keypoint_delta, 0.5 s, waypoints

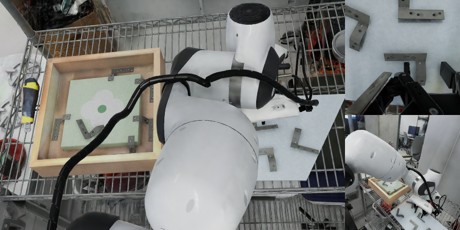R 54 843 404, 2 99 -12, -100 1 -9, 50. Camera 866, -14 88 45, 99 16 0

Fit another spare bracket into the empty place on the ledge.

R502502502494500500503500501
